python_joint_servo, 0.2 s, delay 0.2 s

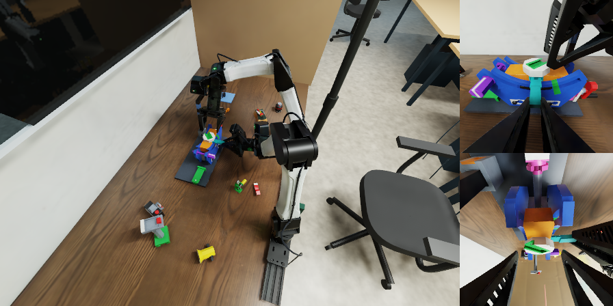R joints 13 117 104 -69 -29 106, 393 -73 147, -1 50 -87, -100 1 1, 64. L joints -63 111 46 33 -60 -28, 318 -48 102, 97 2 -24, 2 -100 0, 16. Camera 117 508 782, 19 -59 -79, -95 -31 0
right.servo_j([0.226, 2.044, 1.809, -1.202, -0.514, 1.843])
right.gripper.move(0.064)
left.servo_j([-1.101, 1.936, 0.807, 0.584, -1.054, -0.485])
left.gripper.move(0.016)

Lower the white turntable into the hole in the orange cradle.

right.servo_j([0.218, 2.006, 1.816, -1.203, -0.532, 1.838])
left.gripper.move(0.009)
